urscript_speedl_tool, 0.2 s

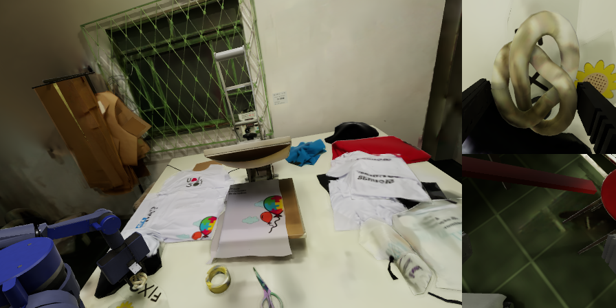R 558 877 -101, 44 80 42, 68 1 -73, 82. L -503 661 535, 2 100 -3, -59 -2 -81, 54. Base. Head 48 31. Camera 775, -10 42 90, 98 22 0

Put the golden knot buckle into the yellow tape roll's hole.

speedl(in_tool([-0.002, -0.001, 0.001, 0.00, 0.00, 0.00]), a=5) # right
rq_move(0) # right
speedl(in_tool([0.262, -0.312, 0.069, -0.03, -0.01, 0.39]), a=5) # left
rq_move(214) # left
set_base([0.000, 0.000, 0.00])
set_head([0.00, 0.00])
